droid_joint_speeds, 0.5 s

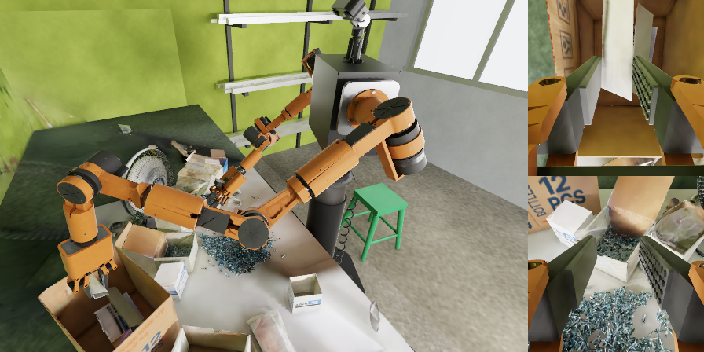R joints 142 -99 -148 -84 9 75 42, 508 114 211, 71 36 -60, 44 -90 -2, 36. L joints -149 -71 119 -57 -37 90 28, 716 482 296, 28 -9 -96, -63 -77 -11, 26. Torso joints 84. Base. Camera 335 871 868, -5 -82 -56, -100 6 0

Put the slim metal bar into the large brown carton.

[-0.07, 0.00, 0.02, 0.01, -0.07, -0.09, -0.11, 0.52, -0.04, -0.03, -0.04, 0.11, 0.06, -0.03, 0.01, 0.84, 0.000, 0.000, 0.000, 0.000]
